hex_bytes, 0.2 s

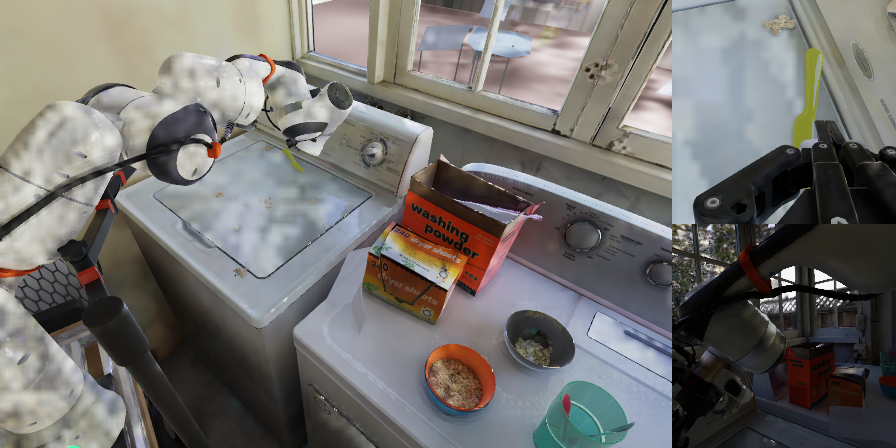R -114 595 1026, -37 72 59, 85 0 53, 0. Camera 685, 0 67 74, 100 0 0

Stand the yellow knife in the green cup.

79D7DD89D78C81D877863
